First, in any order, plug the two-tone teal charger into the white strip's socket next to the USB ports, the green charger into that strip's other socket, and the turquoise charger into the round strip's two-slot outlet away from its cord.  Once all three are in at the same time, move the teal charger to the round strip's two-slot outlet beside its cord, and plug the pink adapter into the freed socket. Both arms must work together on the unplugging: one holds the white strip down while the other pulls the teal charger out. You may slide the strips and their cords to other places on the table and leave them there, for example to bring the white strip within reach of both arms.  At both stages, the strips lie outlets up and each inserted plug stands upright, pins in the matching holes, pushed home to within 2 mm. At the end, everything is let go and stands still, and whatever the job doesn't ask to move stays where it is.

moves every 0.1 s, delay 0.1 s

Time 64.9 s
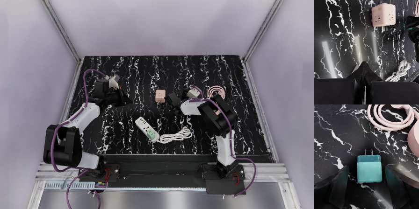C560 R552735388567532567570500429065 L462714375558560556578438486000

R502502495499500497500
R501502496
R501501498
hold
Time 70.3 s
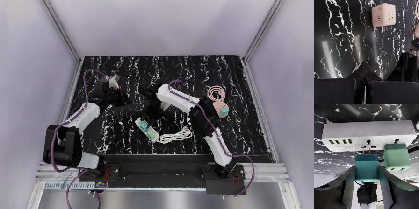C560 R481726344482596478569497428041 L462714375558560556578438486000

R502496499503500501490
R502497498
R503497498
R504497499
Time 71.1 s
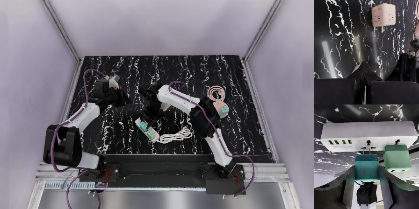C560 R481726344481596479569498428041 L462714375558560556578438486000

R502497500
R501497500
R500497501
R500498500
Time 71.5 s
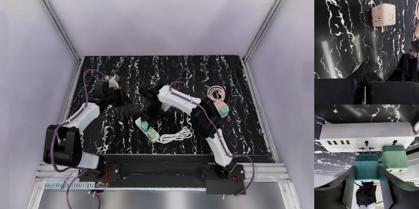C560 R482726344481596480569498428041 L462714375558560556578438486000

hold
hold
hold
hold
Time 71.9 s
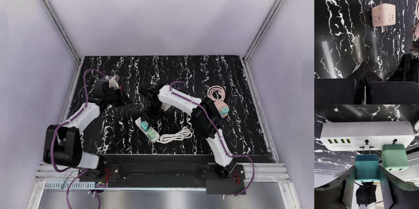C560 R482725344481596480569499428041 L462714375558560556578438486000

hold
R500502500
R500504500499500499490
R500505500
R500506500
R500508500498500499490
R500510499
R502517500499500498490
R504524501500500497490
R509530502500500494490
R512533503501500491490
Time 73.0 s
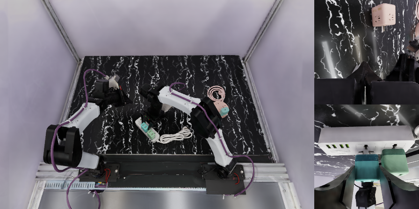C560 R482728343481596480569499428041 L462714375558560556578438486000

R517538503501500487490
R523546503501500484490
R524548503501500483490
R525549503501500482490
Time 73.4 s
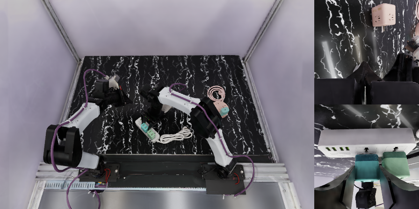C560 R483730343481596481569499428041 L462714375558560556578438486000

R524545503500500483490
R524545503500500483490
R515530501499500489490
R506514500499499495490
R503509500499499497490
R500503500499499499490
R500504500
R500504500
R500505500
R501505501
R501505501
R501505501
R501505501
R500504500
R500504500
R500504500
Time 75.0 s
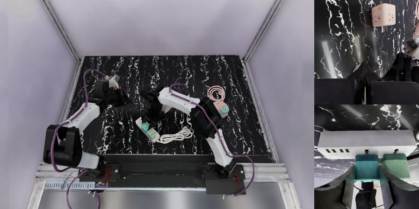C560 R483730344482596481569499428041 L462714375558560556578438486000

R501504500
R500504500
R501504500
R500502500 L504494496502501498500
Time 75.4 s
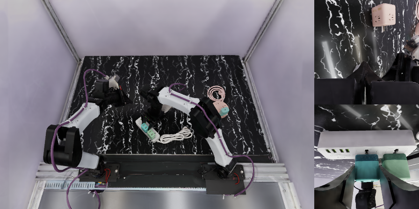C560 R483730344482596481570499428041 L462714375558560556578438486000

R500501500 L509488491505502496500
R500501500500500500514 L518496474504505492500
R500501500500500500508 L526506456502508489500
R500501500500500500506 L529520447497510488500
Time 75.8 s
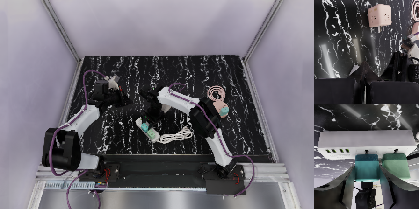C560 R483730344482596480570498428046 L464713372560556558576437483000

L528526448495510488500
R500488500 L521525461493507491500
R500476500 L516523470492505494500
R500463500 L510511484495503496500
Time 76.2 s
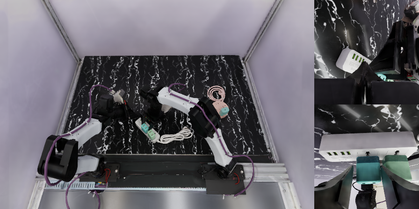C560 R482730344483596480570498428048 L471722357568555549569430482000

R501455499501501499500 L507506491497503497500
R501463495508502491500 L504505493497502498500
R502473492514503483500 L503506493497502498500
R504489490515503481500 L503506492497502498500
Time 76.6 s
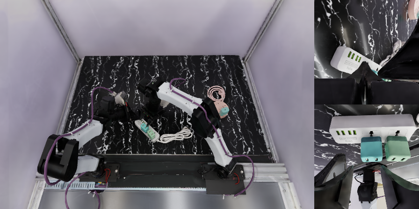C560 R481719345483598486570501429048 L472723356569554548568429482000

R507501492513504482500 L503506492497503499500
R512508500508506486500 L502506492497502499500
R512507507505506490500 L501504495
R510503509503506494500 L501502496
